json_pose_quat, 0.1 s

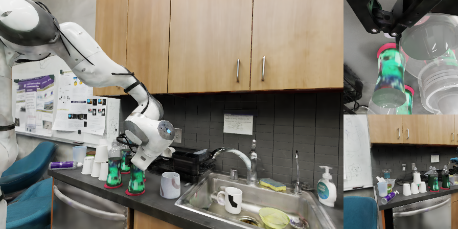R 492 -89 260, 47 69 -55, -82 58 2, 68. Camera -163 -563 499, 91 41 0, 41 -91 4
{"arm": {"position": [0.492, -0.089, 0.260], "rotation": [0.417, -0.403, 0.784, 0.224], "gripper": 0.068}}

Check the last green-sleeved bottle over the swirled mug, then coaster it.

{"arm": {"position": [0.497, -0.084, 0.257], "rotation": [0.426, -0.403, 0.778, 0.226], "gripper": 0.030}}
